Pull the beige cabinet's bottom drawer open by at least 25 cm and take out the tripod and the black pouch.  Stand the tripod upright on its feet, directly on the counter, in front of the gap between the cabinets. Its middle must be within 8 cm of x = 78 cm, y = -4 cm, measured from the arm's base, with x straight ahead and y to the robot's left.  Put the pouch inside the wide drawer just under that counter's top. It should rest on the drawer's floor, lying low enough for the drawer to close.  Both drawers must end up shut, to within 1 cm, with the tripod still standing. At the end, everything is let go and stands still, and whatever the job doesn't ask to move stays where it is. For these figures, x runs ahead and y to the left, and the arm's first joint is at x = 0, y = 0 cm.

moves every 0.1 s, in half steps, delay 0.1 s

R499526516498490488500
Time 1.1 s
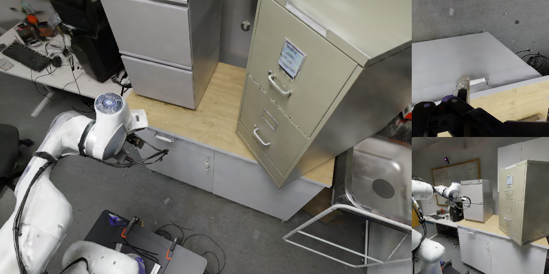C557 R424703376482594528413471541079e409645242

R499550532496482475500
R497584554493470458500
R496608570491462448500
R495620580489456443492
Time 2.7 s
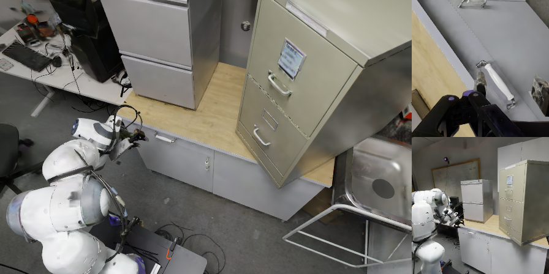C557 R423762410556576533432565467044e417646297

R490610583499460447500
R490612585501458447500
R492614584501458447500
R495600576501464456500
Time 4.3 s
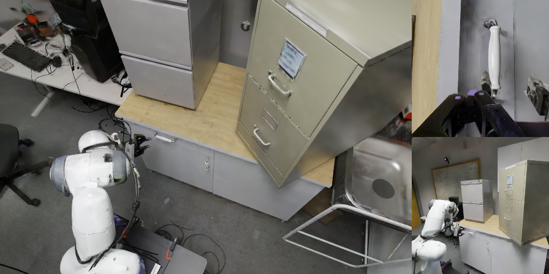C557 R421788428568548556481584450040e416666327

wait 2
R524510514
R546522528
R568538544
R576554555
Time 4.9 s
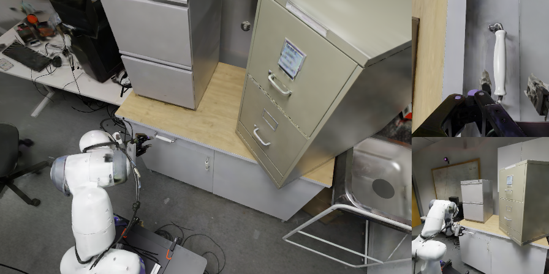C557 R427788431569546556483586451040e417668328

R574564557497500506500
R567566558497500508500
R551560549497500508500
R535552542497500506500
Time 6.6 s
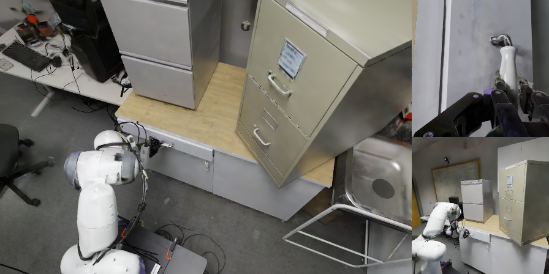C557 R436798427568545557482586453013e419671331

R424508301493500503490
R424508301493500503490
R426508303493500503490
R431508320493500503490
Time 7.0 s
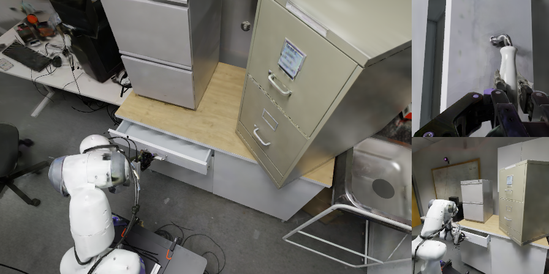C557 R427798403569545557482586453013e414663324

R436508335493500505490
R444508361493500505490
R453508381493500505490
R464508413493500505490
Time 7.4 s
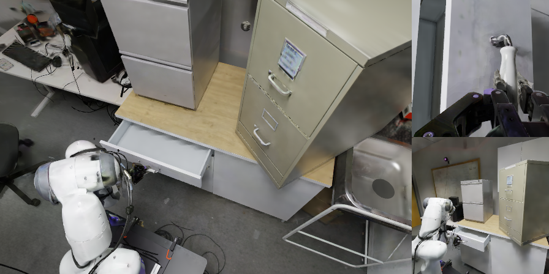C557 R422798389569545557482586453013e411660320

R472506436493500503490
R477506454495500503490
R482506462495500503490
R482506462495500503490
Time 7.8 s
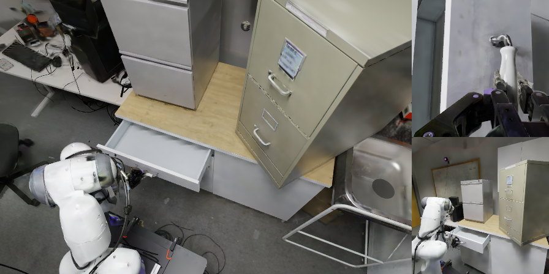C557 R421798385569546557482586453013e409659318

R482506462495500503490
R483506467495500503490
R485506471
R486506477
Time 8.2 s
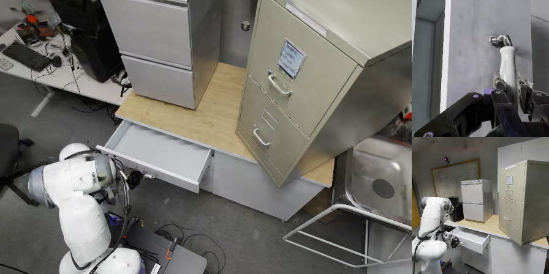C557 R420798383569546556481586452013e409658317

R489506482
R490506486
R491506490
R493506493
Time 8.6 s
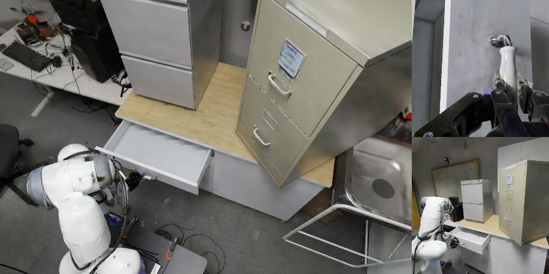C557 R419798381568547556481586452013e409658317

R493506495
R494506497
R494506497
R494506499
R494506499
R494506499
R494506499
R494506499
R494506499
R494506499
R492506497498498502523
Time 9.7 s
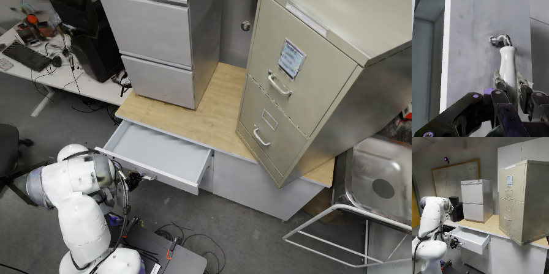C557 R419798381568547556481585452013e409658317

R492504497498498502523
R492504497498498502523
R500500500498500500516
R492470488500504498508
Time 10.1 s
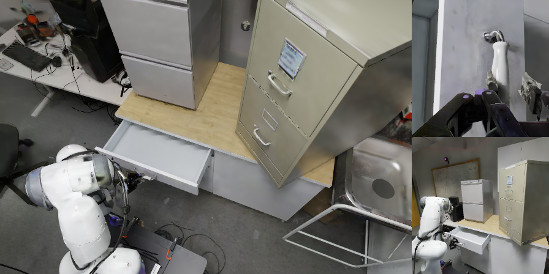C557 R416800379567549556481584449035e408657316

R482440475503506496500
R498390473503512496500
R524346478501514492500
R571320500503518492500
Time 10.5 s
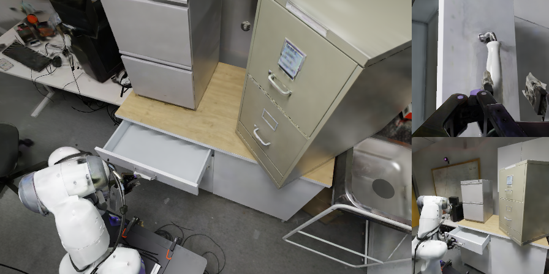C557 R413792374570550552477584451036e407653307

R605312516503520492500
R638324525503522494500
R658342527501522494500
R670362527499522496500
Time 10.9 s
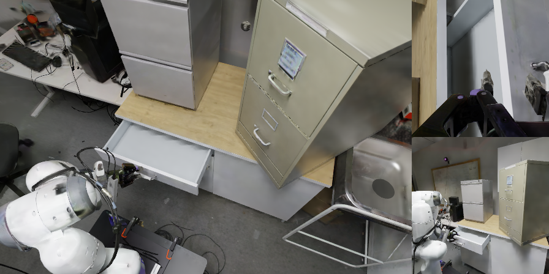C557 R427768377576547545474586455036e410643287

R675376523499522496500
R677390524498522498500
R678398524498520498500
R681404531498520498500
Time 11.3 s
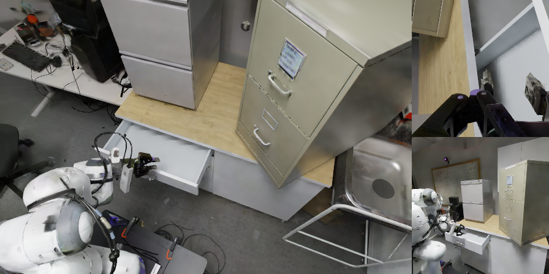C557 R450753380581547535468586459036e413641274

R686408537499518496500
R690412540499518496500
R692414540499516496500
R694416541499516496500
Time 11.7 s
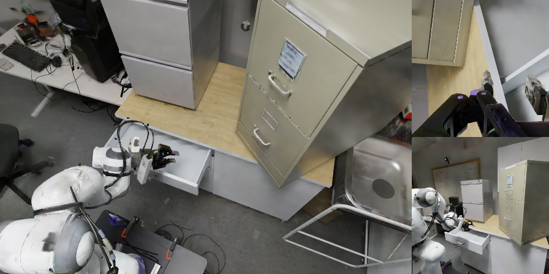C557 R474742383584547528463586464036e416640271

R696416539499516496500
R696418539497518495500
R698420539497518495500
R700420540497518495500
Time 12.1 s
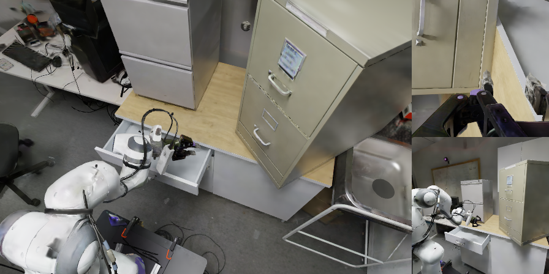C557 R498729387586547521460587470036e420641273

R701420538496518497500
R699420534496518497500
R696420529496518497500
R672430525496516497500
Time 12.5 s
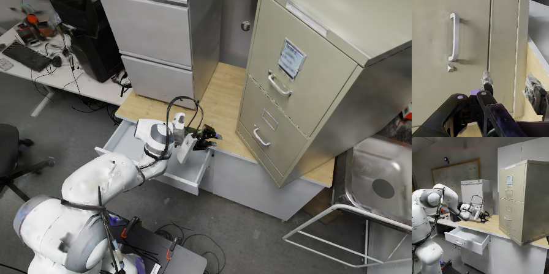C557 R522717391587547515458587475036e425642280

R653440520494514497500
R611464513494510497500
R578480507492508497500
R557492501492504499500
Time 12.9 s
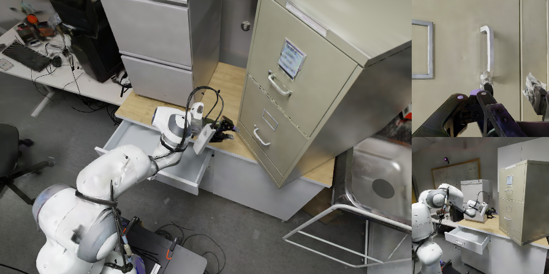C557 R535710393588546512457587478036e429643285

R545496495492504499500
R544494491492504497500
R542494491492504497500
R538494490492504497500
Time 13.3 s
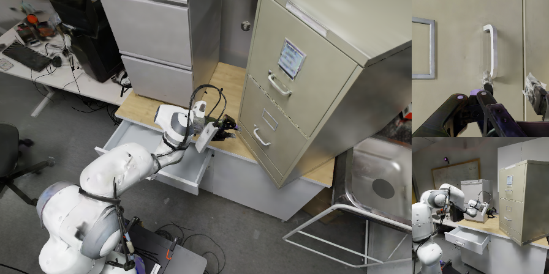C557 R537710394588547511457587477036e430644287

R528496492494502497500
R515498496
R504498499
hold
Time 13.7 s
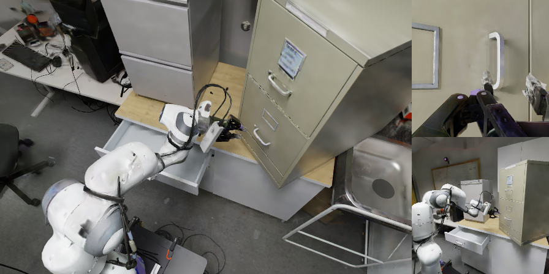C557 R541710393588546509457587475036e432644288

R496496499
R496498497
R496498497
R496498497
R496498499
R496498499
R496498499
R496498497
hold
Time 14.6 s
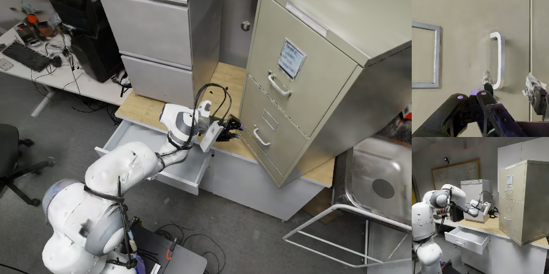C557 R541710393588546509457587475036e432645288

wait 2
R521514497
R545530499
R571546500
R590558507
R577550515
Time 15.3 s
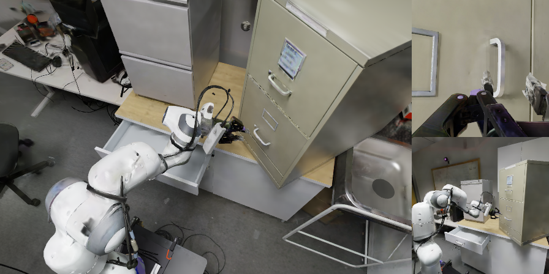C557 R547713391589545507458587474036e434645290

R575544523
R573540526506500503500
R567536525506498501500
R563532525506498501500
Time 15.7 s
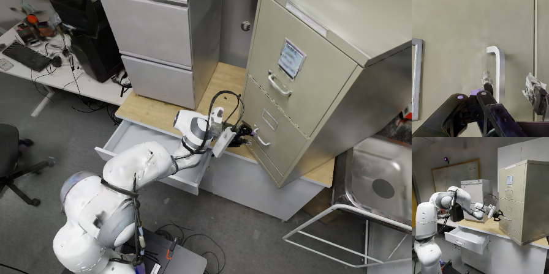C557 R556719391589545506457587474036e439648295

R549526522506498501463
R537518520506498503463
R525512520506498501465
R519508517506498501474
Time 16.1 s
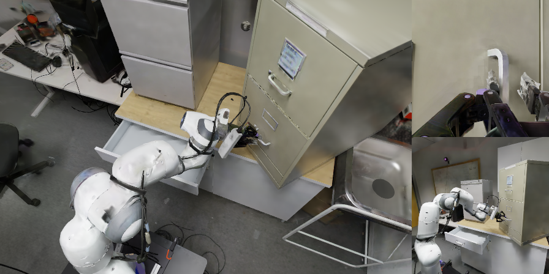C557 R560721392589545506458587474017e441650297

R516510515506498503482
R514514513506498503488
R488514498503498505488
R462514483503498505488
R455514478503498505490
R429514464503498505490
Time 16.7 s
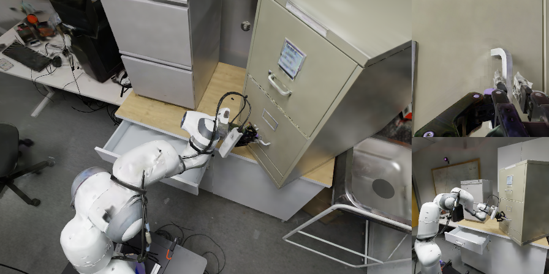C557 R560720392589545506458587475012e441650297

R405514450503498507490
R387514438501500508490
R398514444501500508490
R390514441501500508490
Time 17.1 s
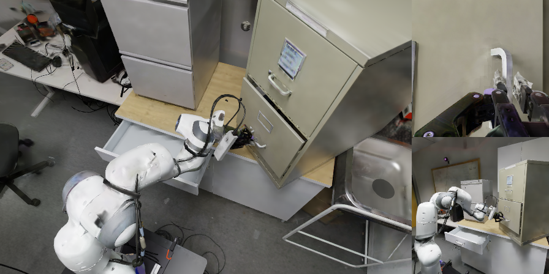C557 R552720388589545507458587475012e437647292

R387514438501500508490
R379514433499500508490
R398514444499500506490
R394514442499500506490
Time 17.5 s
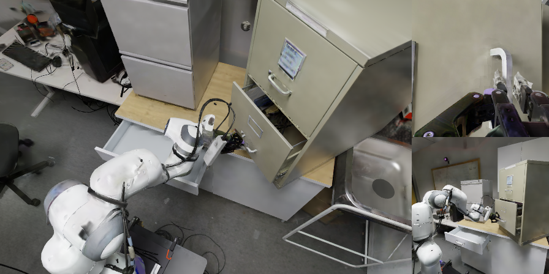C557 R542720382588546506457586474012e431644285

R390514441499500508490
R383514436499500508490
R401514447499500508490
R396514444499500508490
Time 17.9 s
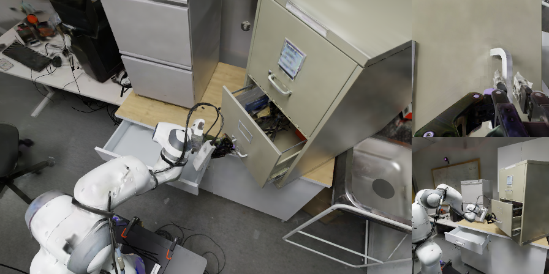C557 R532720376588547506456586474012e426642277

R390514441499502508490
R383514436499502508490
R399514447501502508490
R396514444500500510490
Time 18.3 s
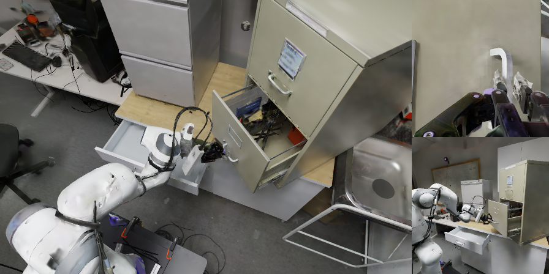C557 R521720370588547505456586473012e420641268

R392514441500500510490
R385514436498500510490
R401514447498500510490
R398514444498500510490
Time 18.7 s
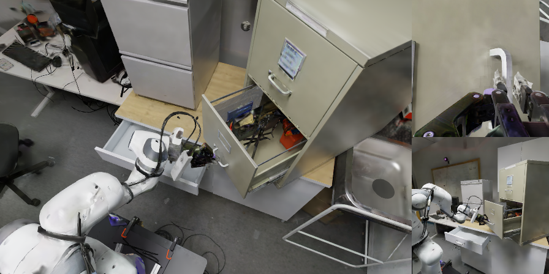C557 R512720364588548504455585474012e416641261

R396514444498498510490
R394514442496498510490
R405514450497498508490
R413514453497498508490
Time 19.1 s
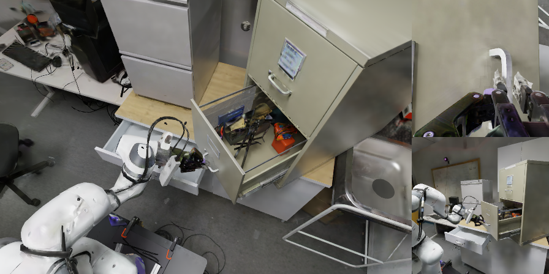C557 R502720358587549504454585474012e411642253

R422512458499498508490
R429512464496498510490
R437512467496498510490
R444512470497498508490
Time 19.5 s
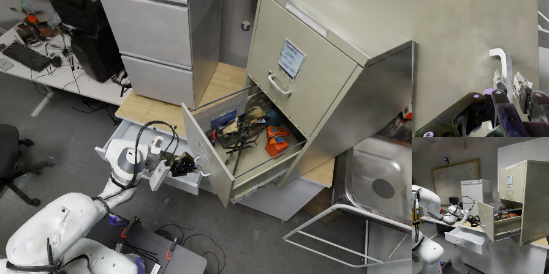C557 R494720354587550504453584473012e408644246

R449512475499498508490
R453512476499498508490
R455512478497498508490
R455512478497498508490
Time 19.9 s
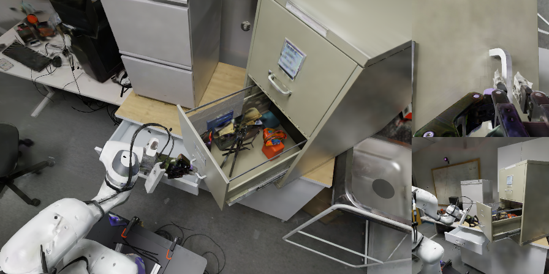C557 R492720352587550504453584473012e407645243

R457512479497498508490
R463512482497498508490
R466512484497498508490
R470512487497500508490
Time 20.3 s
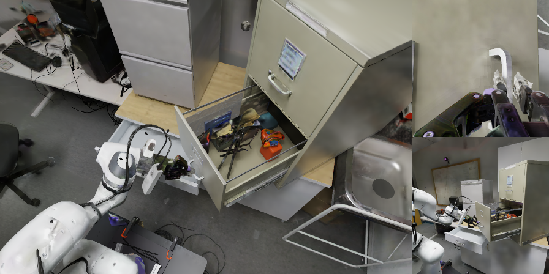C557 R490720351586550504453584473012e407645241

R474512487497500508490
R473512489497500506490
R473512489497500506490
R473512489497500506490
R475512490497500506490
R475512490497500506490
R475512490497500508490
R475512490497500508490
R475512490497500508490
R475512490497500508490
R475512490497500508490
R473512489497500508520
